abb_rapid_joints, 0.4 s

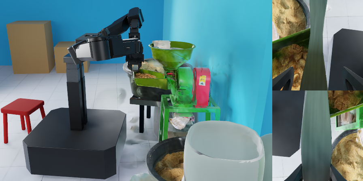R joints -115 58 109 -118 -99 38 62, 304 -167 724, -4 38 -92, 100 9 0, 31. L joints -60 -142 69 133 108 5 -34, 280 18 743, 9 -62 -78, -99 -14 0, 64. Camera 488 -1762 1181, -10 93 -34, 99 11 0
T_ROB_R: MoveAbsJ [-115.0,58.3,109.4,-117.9,-99.4,37.8,62.4], vmax, fine, tool0;
T_ROB_R: g_MoveTo 31.4;
T_ROB_L: MoveAbsJ [-60.3,-141.6,68.8,132.8,107.6,5.3,-34.4], vmax, fine, tool0;
T_ROB_L: g_MoveTo 63.8;

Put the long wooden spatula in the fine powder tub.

T_ROB_R: MoveAbsJ [-118.1,70.2,111.5,-117.4,-101.2,37.0,67.7], vmax, fine, tool0;
T_ROB_R: g_MoveTo 0.0;
T_ROB_L: MoveAbsJ [-57.0,-128.2,67.2,136.0,106.6,1.6,-39.0], vmax, fine, tool0;
T_ROB_L: g_MoveTo 65.1;
